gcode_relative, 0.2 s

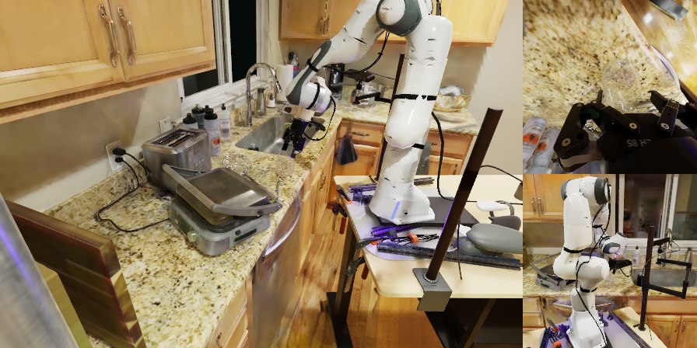R 361 -275 106, 31 15 -94, -38 93 2, 83. Camera 455 896 639, 2 -88 -48, -100 -2 0

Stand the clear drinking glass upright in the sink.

G91 G1 X2.9 Y1.1 Z-8.5 A0.0 B0.0 C0.0 S83.9
